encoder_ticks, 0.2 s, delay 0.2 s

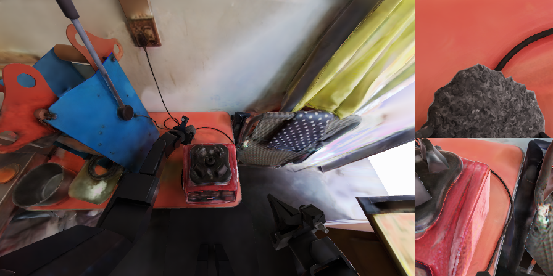R joints 14 47 90 -138 16 -73 29, 253 -146 995, 86 26 -44, 29 -96 0, 0. L joints 13 -7 -10 65 4 -22 -27, 608 126 768, 66 -36 -66, -47 -88 1, 55. Torso joints 21. Base. Camera 219 26 1382, 50 0 -86, 0 -100 0
2207,2587,3077,477,2234,1217,2372,0,2199,1974,1937,2786,2092,1802,1735,55,21,0,0,2048

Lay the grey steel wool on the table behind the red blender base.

2227,2588,3042,474,2222,1239,2361,0,2255,1985,1918,2710,2081,1791,1758,53,21,0,0,2048
